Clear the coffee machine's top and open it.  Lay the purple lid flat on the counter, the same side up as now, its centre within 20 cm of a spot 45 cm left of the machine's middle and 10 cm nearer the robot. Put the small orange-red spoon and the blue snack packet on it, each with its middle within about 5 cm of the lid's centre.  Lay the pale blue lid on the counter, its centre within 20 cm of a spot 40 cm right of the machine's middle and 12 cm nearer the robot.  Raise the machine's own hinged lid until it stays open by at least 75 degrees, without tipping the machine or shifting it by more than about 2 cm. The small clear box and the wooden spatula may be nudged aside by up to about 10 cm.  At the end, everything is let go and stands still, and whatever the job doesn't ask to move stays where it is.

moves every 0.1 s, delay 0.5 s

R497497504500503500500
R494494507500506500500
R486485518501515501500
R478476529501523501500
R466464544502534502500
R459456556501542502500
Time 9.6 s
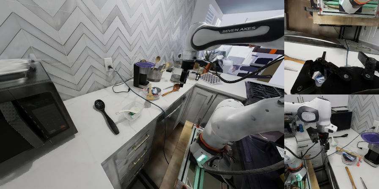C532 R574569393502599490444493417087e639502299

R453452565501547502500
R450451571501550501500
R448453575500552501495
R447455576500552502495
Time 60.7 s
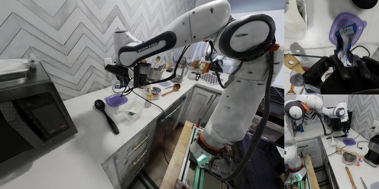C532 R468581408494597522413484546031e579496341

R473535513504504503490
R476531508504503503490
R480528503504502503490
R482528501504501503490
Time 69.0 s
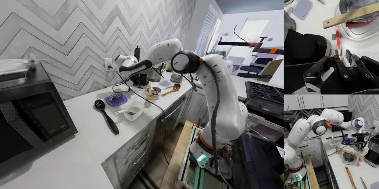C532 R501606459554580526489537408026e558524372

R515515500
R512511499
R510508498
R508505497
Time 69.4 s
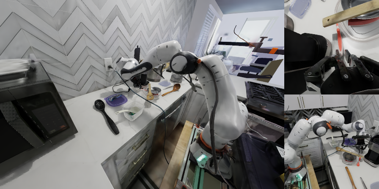C532 R504612462554580525489537408021e558525373

R507503496
R506501496
R506501496
R505500496
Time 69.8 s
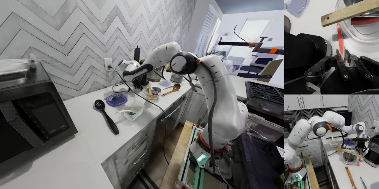C532 R506617463554581525489536407021e559525374

R505499497
R504499497
R502499497
R501499498
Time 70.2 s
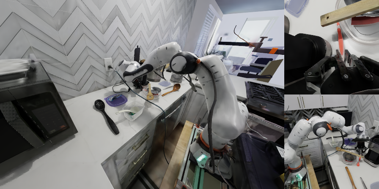C532 R507618463554581524489535407021e559525375

hold
R499499501
R499499503
R499499503
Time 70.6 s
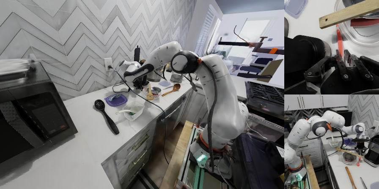C532 R508618463554581524488536407021e560524374

R499499503
R499499502
R499499502
R499499502
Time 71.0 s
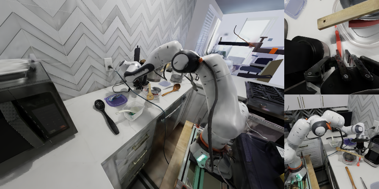C532 R508618462554581524488536407021e560523374

hold
hold
hold
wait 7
R500502500
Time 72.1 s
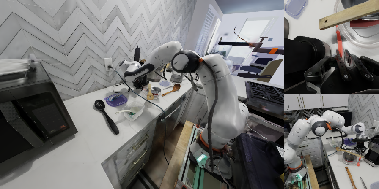C532 R508617462554581525488536408021e560523374

R500503500
R500503500
R500503500
R500502500500500499479
R500501500500500500479
R500501500500500500481
R500500500500500500487
R500500500500500500487
R500500500500500500487
hold
